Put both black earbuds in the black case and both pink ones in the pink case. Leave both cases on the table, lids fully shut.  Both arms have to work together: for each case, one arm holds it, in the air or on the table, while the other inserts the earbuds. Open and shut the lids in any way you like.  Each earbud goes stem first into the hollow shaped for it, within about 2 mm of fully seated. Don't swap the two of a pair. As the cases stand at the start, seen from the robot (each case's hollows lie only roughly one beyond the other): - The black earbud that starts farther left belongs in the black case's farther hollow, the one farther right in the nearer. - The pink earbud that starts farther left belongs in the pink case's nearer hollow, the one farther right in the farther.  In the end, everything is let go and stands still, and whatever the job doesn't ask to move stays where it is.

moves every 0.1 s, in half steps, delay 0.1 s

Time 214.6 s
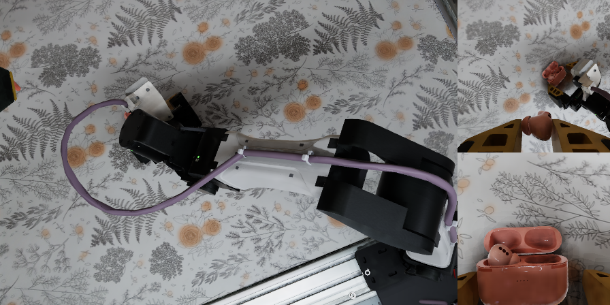C579 R463687303455572553575498566074 L426630296530586541595469496020

R487494499500494504500
R489496500
R494498500
hold
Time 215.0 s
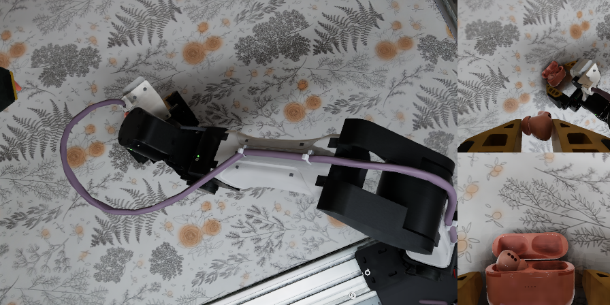C579 R462686303452570552573500568074 L426630296530586541595469496020

hold
hold
hold
R503502499500500500495
R503502499500500500495
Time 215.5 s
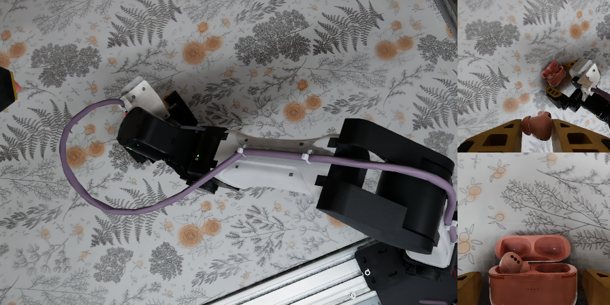C579 R461686303451570552573500568073 L426630296530586541595469496020

R503502499500500500490
R503502499500500500490
R504502500498500499490
R504502500498500499490
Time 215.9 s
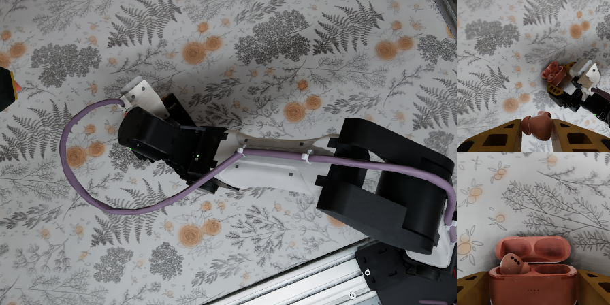C579 R461686303451570552573500568060 L426630296530586541595469496020

R504502500499500497490
R504504500499500497495
R504504500499500497495
R499480497501500498495 L501500503
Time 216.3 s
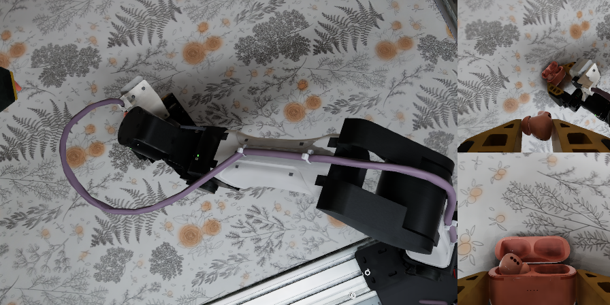C579 R461686303451570552573500568060 L426630296530586541595469496020

R494458498500500500505 L502500505
R481434495510500506500 L503502508
R468412494522500515500 L505500508
R455392493535500526500 L506498511
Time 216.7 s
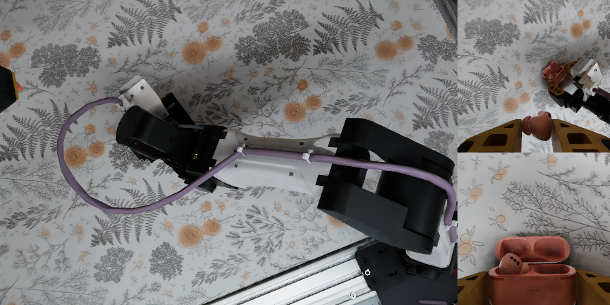C579 R461686303452571552573499569060 L426632296530587540595468497020

R440374494546500535500 L508498512
R430362492552500542500 L508500514
R433360495555502545500 L508502514
R436368499555504545500 L508506514
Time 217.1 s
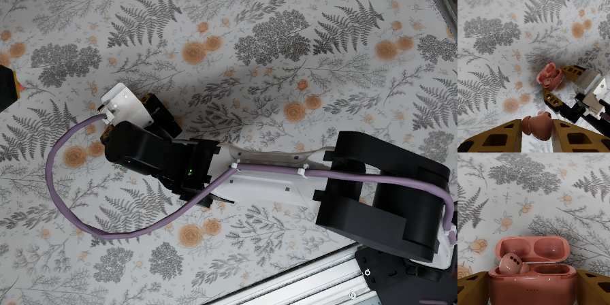C579 R451675301441553561570495571060 L426632297530587540595468497020

R439380498554506544500 L510512513
R439398496552506542500 L512516509
R443418493549506539500 L512516507
R455426495539506532500 L510508506
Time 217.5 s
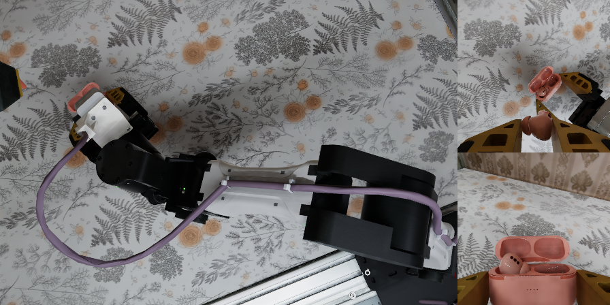C579 R442665300434528570570489571060 L426635298530587540595468498020

R459416495536504535500 L509504505
R464410494533504536500 L509502505
R464414493533504536500 L509502504
R474434490525504529500 L510502502
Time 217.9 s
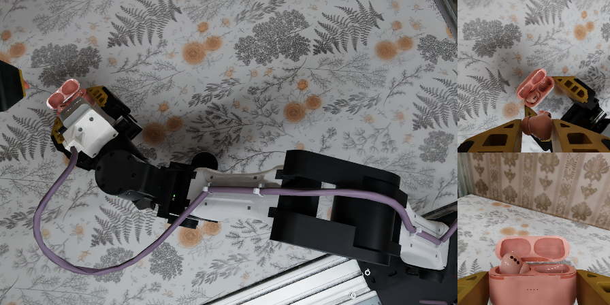C579 R437660300432512572571486569060 L426636298530586540595468498020

R479444488524502527500 L510500502
R482446486524502527500 L510498502
R481446488523502528500 L510498502
R482448486524502527500 L510498502
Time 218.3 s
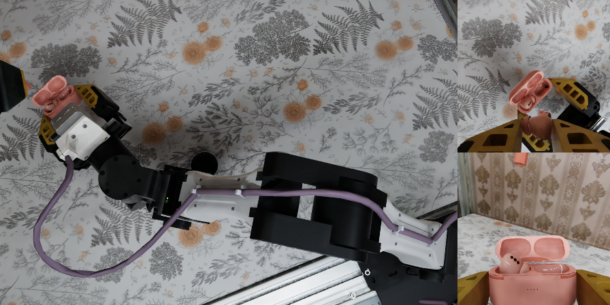C579 R434657300431497572572484568060 L426637299530586540595468498020

R485452483518500524500 L511498500
R488452482527500530500 L511496500
R488452480534498535500 L511498500
R490458481529498531500 L511496500
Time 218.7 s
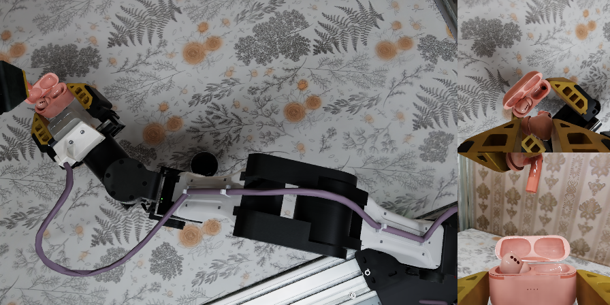C579 R432654300432485572573483566060 L426638299530587540595468498020

R496464481520496521500 L511492500
R498456482512496518500 L509488499
R496452481509496516500 L509488499
R496460483505496515500 L509488499
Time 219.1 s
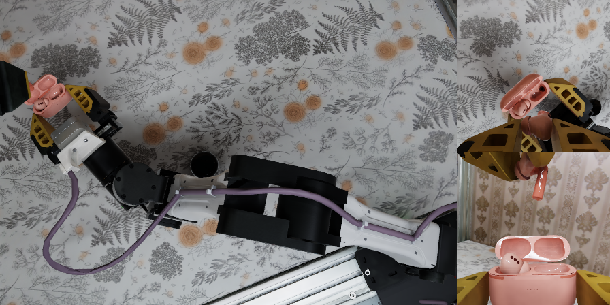C579 R432654300434475571575482564060 L426638299531587539595468498020

R493468484504494512500 L507488498
R493474484503494510500 L503488497
R494484487502496505500 L499488497
R495492490 L497488497
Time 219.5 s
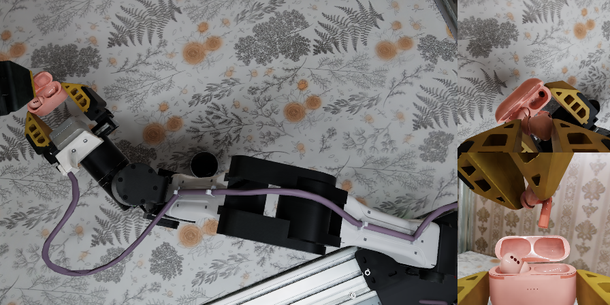C579 R432650299434471570575484564060 L428639299531586540594467497020

R498498495 L497490497
L496494499
hold
L497504501
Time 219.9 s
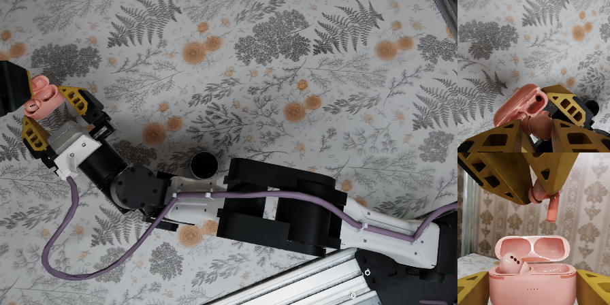C579 R431650298434470569574484565060 L428637299530586541595468497020

hold
hold
hold
hold
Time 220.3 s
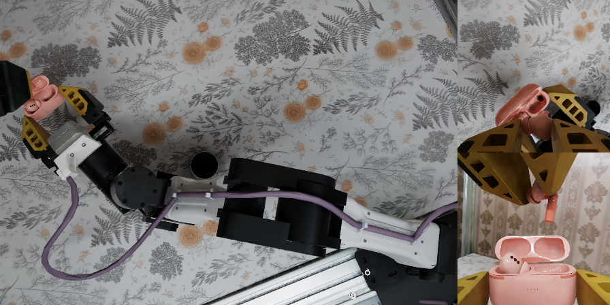C579 R431650298434470569574484565060 L427637299530586541595469497020

L500502500496484499500
L502504501495470496500
L502506501493458495500
L502500501494452493500
L500496504498448495500
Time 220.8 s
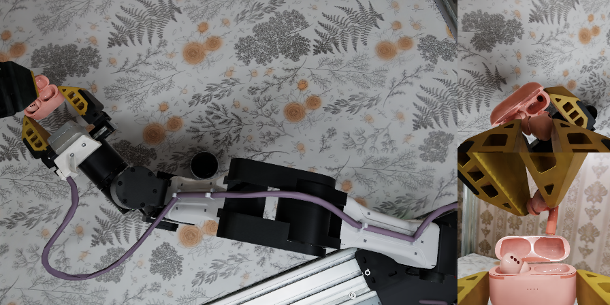C579 R431650298434470569574484565060 L429639298525588541594467513020

L500498506498444495500
L500502504496444494500
L500504506498442495500
L496506505498442495500
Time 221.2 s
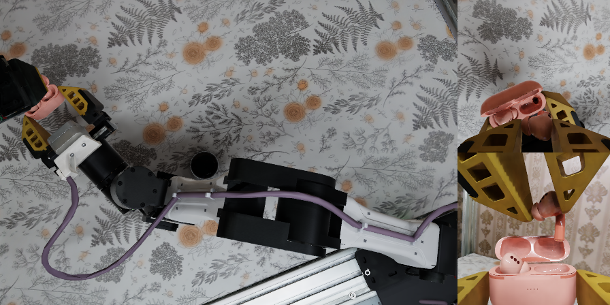C579 R431650298434470569574484565060 L431640298518588543586465536020

L494508504498442495500
L491502507499456497500
L492502505501468498500
L493506506502476501500
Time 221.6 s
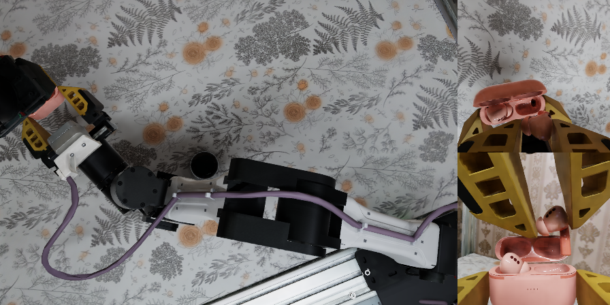C579 R431650298434470569574484565060 L432642298510589544576464555020

L495512502502480501500
L497506503502486501500
L495498502504492501500
L493490506506494502500
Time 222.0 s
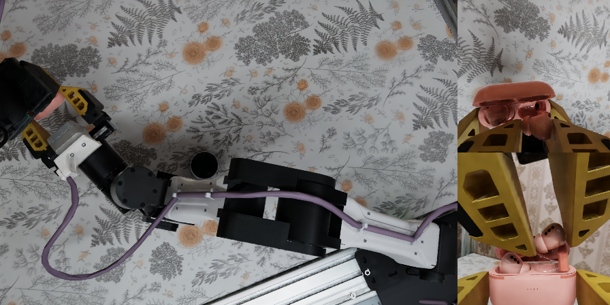C579 R431650298434470569574484565060 L432644298508590543571465561020

L494490504506496502500
L493492502
L494492500
L496494500
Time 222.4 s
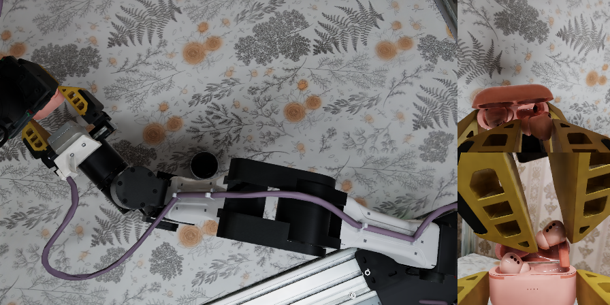C579 R431650298434470569574484565060 L432644298507589544571464561020

L496496500
hold
hold
hold
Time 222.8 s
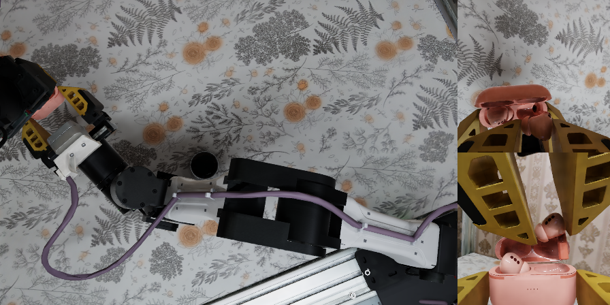C579 R431650298434471569574484565060 L431643298506589545571464561020

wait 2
L496502500
L491504501497498501500
L494508500
L496510499496500500500
L499516497
L501518498494500500500
L503520499494502500500
L506520502494502500500
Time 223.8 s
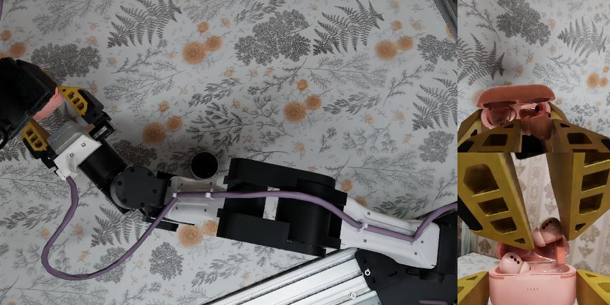C579 R431650298434471569574484565060 L431644298506589545571464561020

L505520504494502500500
L504522506494502500500
L505528504492502499500
L507532505490502498500
L507532505490502498500
L505532504490502498500
L507532505490502498500
L507532505490502498500
L507532505490502498500
L507532505490502498500
L505528504492502499500
L504516501
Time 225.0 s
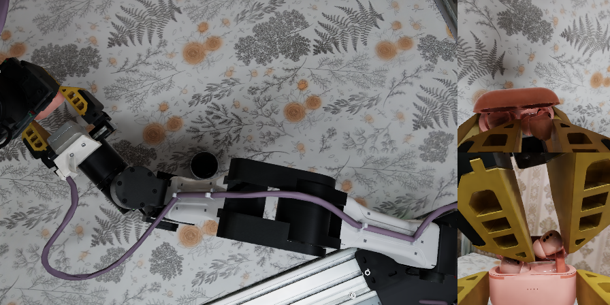C579 R431650298434471569574484565060 L431648299507591541571466562020

hold
hold
hold
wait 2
L501500498498500499514
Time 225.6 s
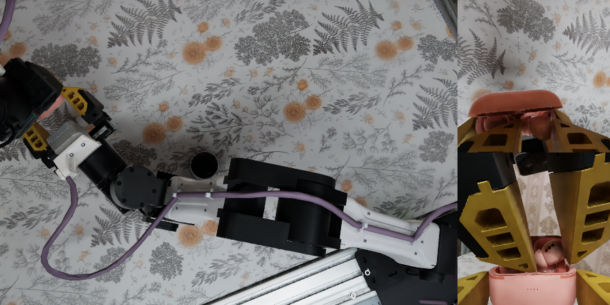C579 R431650298434471569574484565060 L432648299507591541571467562020

L501500498498500499507
R500496500
R503494499
R503494499
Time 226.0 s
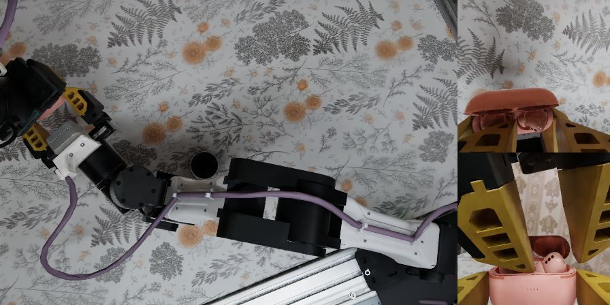C579 R431651298433472569574483565060 L432648299507591541571467562027

R503494499
R502494501
R502494501
R500494500
R501496498 L498488499
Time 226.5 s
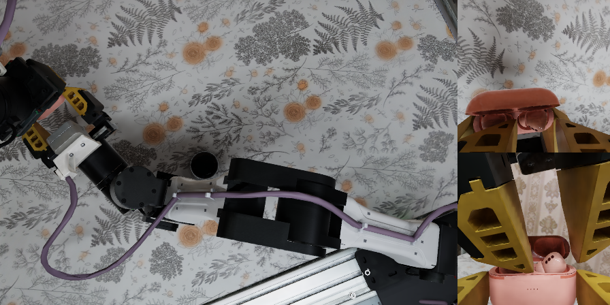C579 R431650298433471569574484565060 L432648299507591541571467562027

R501496498 L496476499
L494468500
L494466498
L495478496
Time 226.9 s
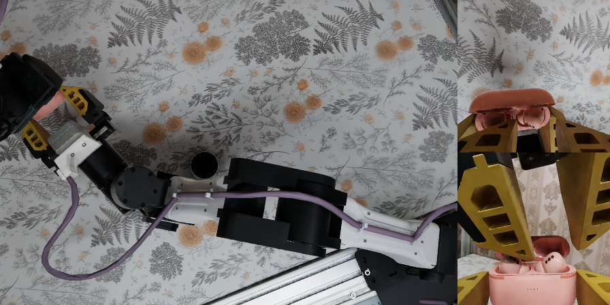C579 R431650298434470569575485565060 L432644299507591541571467562027

L495492496
L495500496
L494500498
L493498502
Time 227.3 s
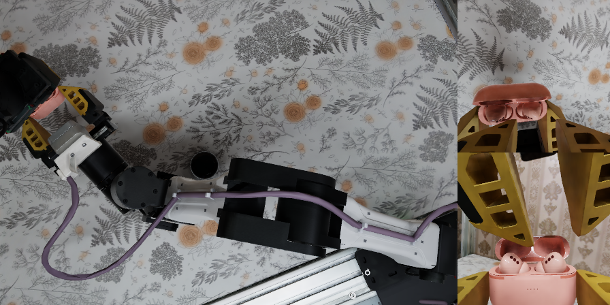C579 R431650298434470569575485565060 L432643298507592540571467563027

L495496502
L495496502
L495496502
L497496503
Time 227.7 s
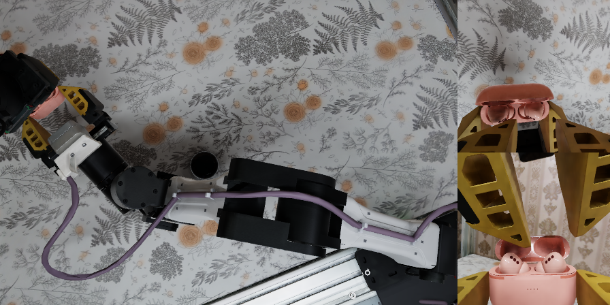C579 R431650298434470569575485565060 L432643298507592539571468563027

L499496504
L501496503
L501496503
hold
hold
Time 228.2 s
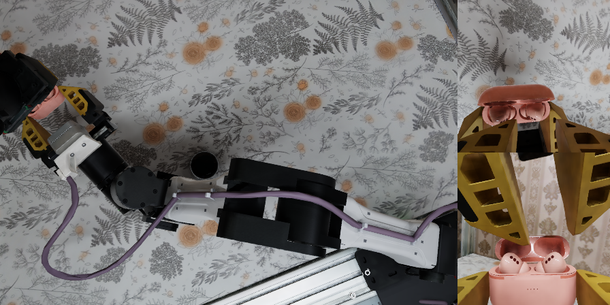C579 R431650298434470569574484565060 L431643298507592540571468563027

L501496503
hold
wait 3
R507508505488500493500 L498480499
R512516507476500484500 L495462496
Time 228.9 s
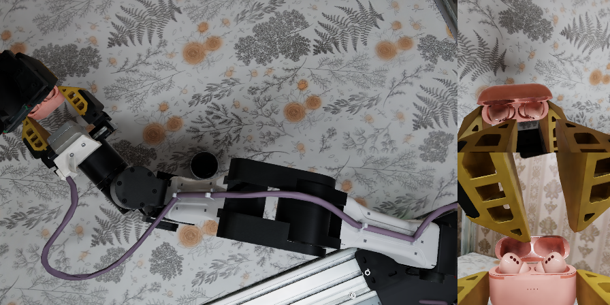C579 R431651298433472569574484565060 L431642299507591540571467562027

R525526514464502477500 L497450480
R536522518457504479500 L496456460
R544530524454506480500 L498484456489500500500
R552548527451508477500 L498492461490500498500
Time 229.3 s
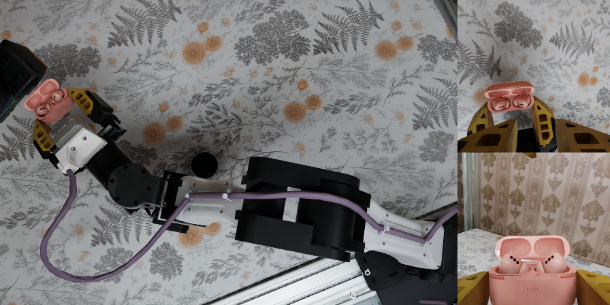C579 R434654298430493571571484569060 L431635298506590543571466561027

R560572534451510472500 L498492471494500500500
R566586534450510470500 L499490476
R568588531450508470500 L500488478
R566586523449506472500 L499488480
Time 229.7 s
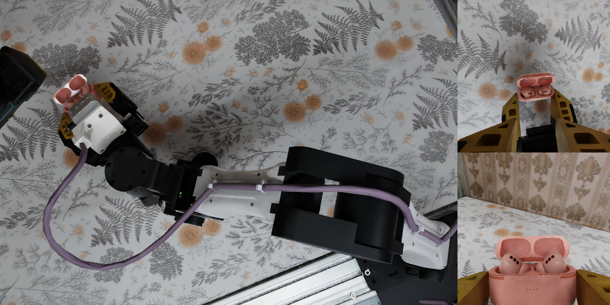C579 R444664303435520573572487568060 L431635297506591541572467562027

R563582516448504473500 L500488483
R560580511448504473500 L499488487
R556576505449504472500 L499492491
R554576499449504472500 L500498496
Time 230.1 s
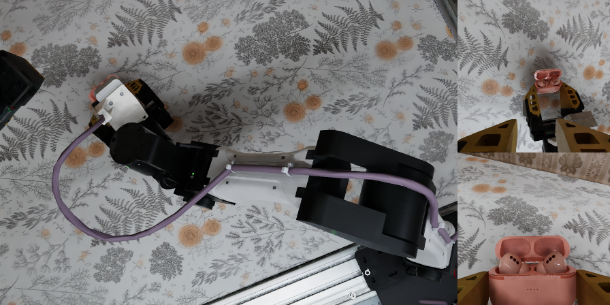C579 R451674307440542568572491568060 L431633295506591541571467562027

R545564494449504472500 L500504500
R531546491450504474500 L502506501
R519522484455504478500 L501506503
R518516477459504478500 L501506503
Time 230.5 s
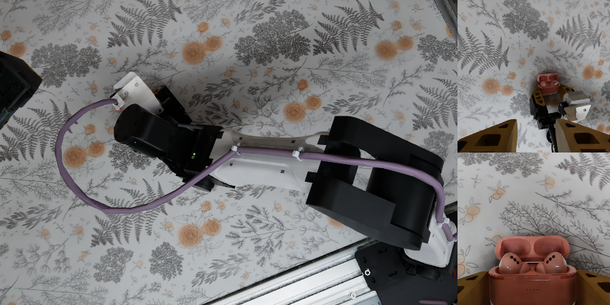C579 R458685307451568555572496569060 L430633295506591541571467562027

R524518471461504474500 L501506503
R529522470463504473500 L501506503
R525520480472506478500 L501506503
R526524482474506479500 L501506503
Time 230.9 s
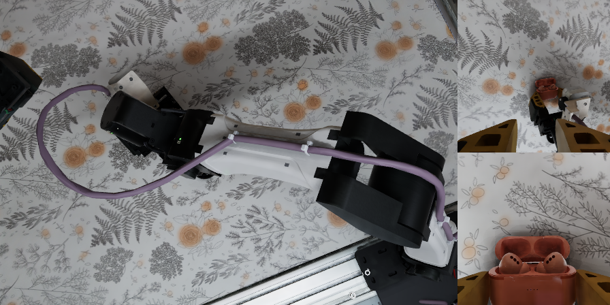C579 R460684304457579544572499570060 L430633295506591541571467562027

R528528483475506477500 L501506503
R523526485476504478500 L501504503
R523532485476504478500 L501504503
R526542482475504475500 L499504502
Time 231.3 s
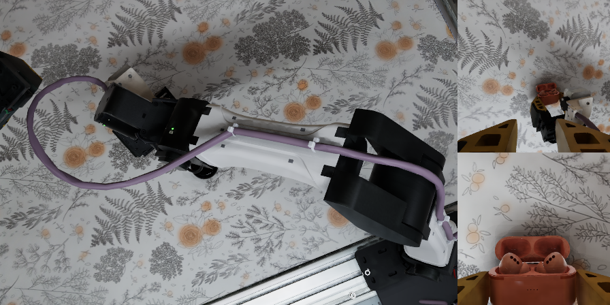C579 R461682302463586536571501570060 L430633295506591541571467562027

R531548482476506473500 L500504500
R527544485481506478500 L501504503
R523538492485506483500 L501504503
R517534494490506487500 L499504502
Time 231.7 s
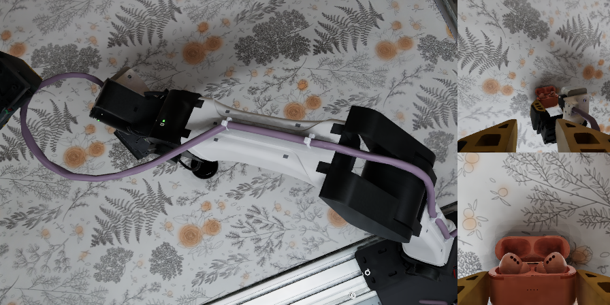C579 R463684300469590530572501570060 L430633295506591541571467562027

R514534497491506490500 L500504500
R513534499493506491500 L500504500
R513534499493506491500 L500504500
R513532499495504492500 L500504500
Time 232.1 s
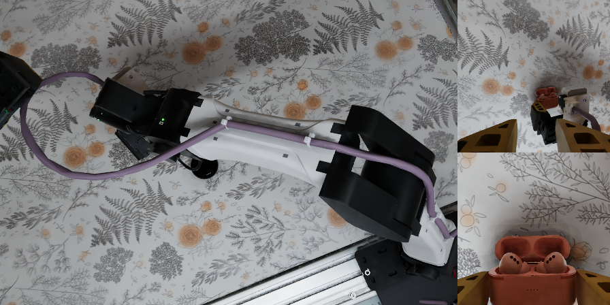C579 R463685300471591529572501569060 L430633295506591541571467562027

R511526500495504492500 L500504500
R509518499496502494500 L500504500
R506512500 L500504500
R504504500
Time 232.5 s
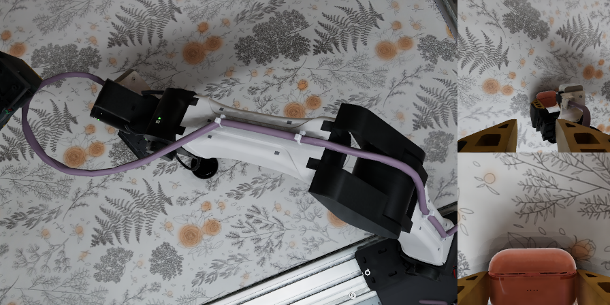C579 R464687300473592527573501568060 L430633294506591541571467562027

R504504500
R504504500
R504504500
R504504500
R504504500
R505504498
R503504497
R503504497
R503504499
R503504499501500498517
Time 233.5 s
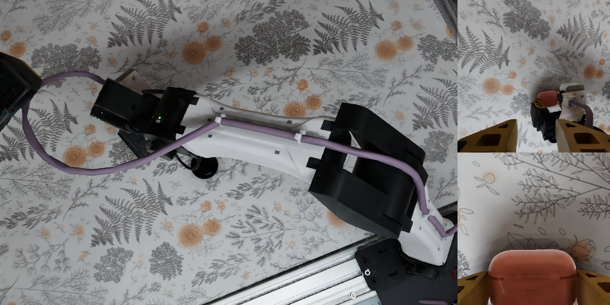C579 R464687300473592527573501568060 L430633294506591541571468562027

R503504499501500498517
R501502498501500498511
R496492500
R496492500
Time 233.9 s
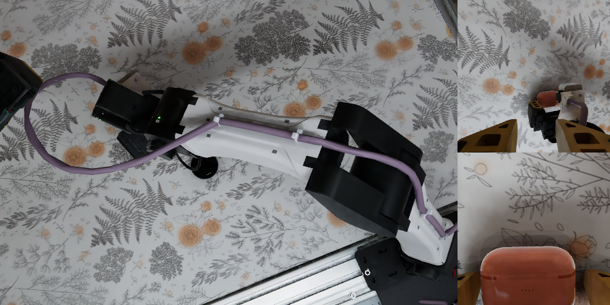C579 R465689299475593526574500568076 L430633294506591541571468562027

R496492500
R497476497
R500462496
R503440493
R505420491
R506392490504500506500
R502368490505500508500
R494354493507500516500
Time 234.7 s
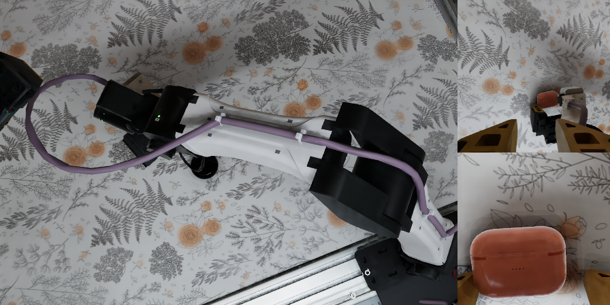C579 R469687298482595524574497568076 L430633294506591541571467562027

R487350495508500518500
R490370492509500516500
R491388490508500514500
R491412490508498512500
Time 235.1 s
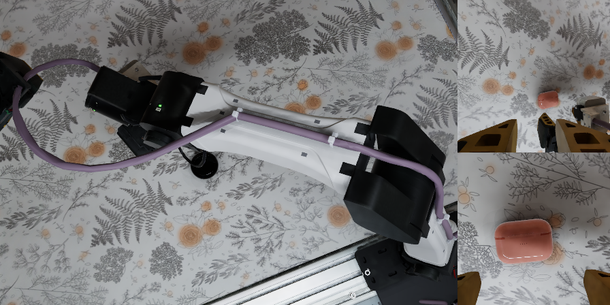C579 R470675298480595524574498567076 L430633294506591541571467562027

R488424493508498514500
R486428497509498514500
R483426500509498516500
R481426499509498516500
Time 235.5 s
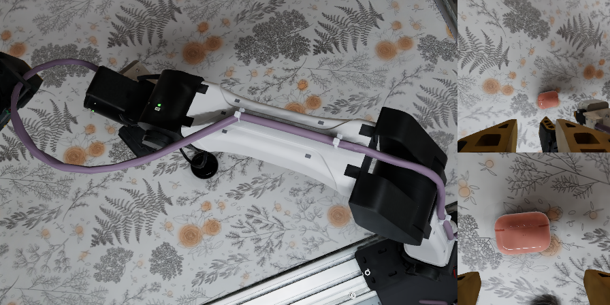C579 R471674297482596523574498567076 L430633294506591541571467562027

R478426500510498519500
R480432501511498517500
R487450501508500514500
R490476503506500507500
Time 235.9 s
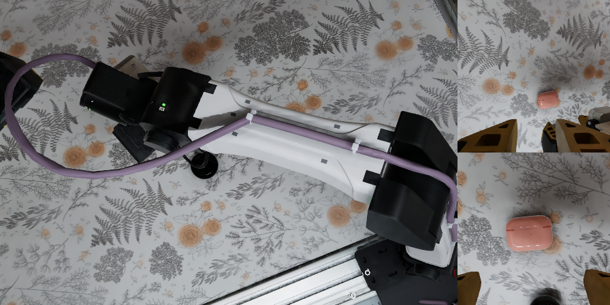C579 R469666296476594526573500568076 L430633294506591541571467562027

R496502505
R499512504
R499512504
R497512501
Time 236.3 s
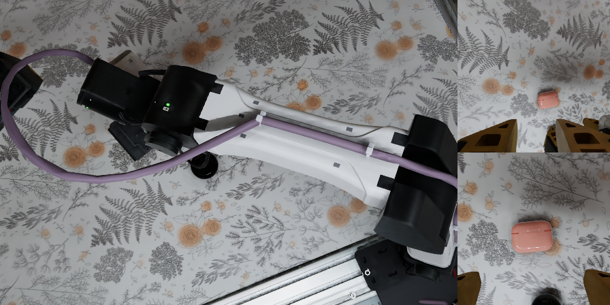C579 R469663296474593528574500568076 L430633294506591541571467562027

R497512501
R497512501
R497512501
R497512501
R498512499
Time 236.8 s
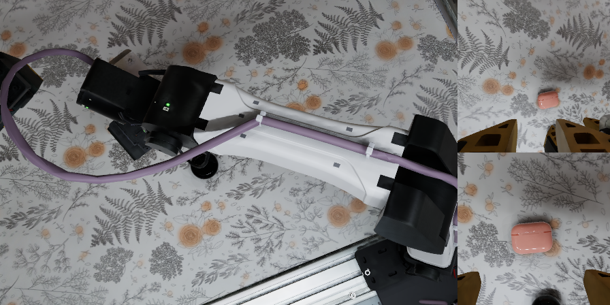C579 R468663297474592528574500568076 L430633294506591541571467562027

R500512500
R500512500
R501512498
R501508498
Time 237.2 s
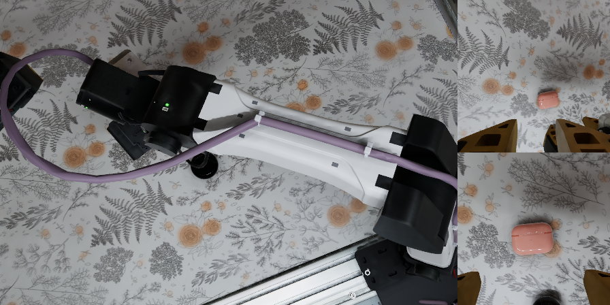C579 R468664297474592528574500568076 L430633294506591541571467562027

R503504499
hold
hold
hold
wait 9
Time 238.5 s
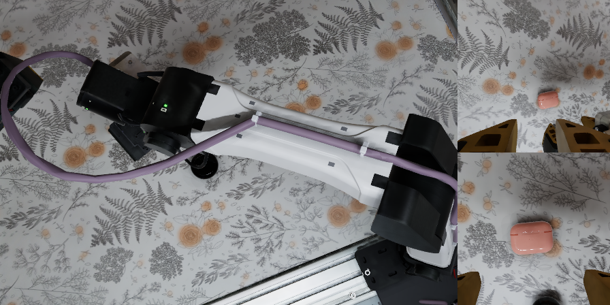C579 R468665297475593528574500568076 L430633294506591541571467562027

done
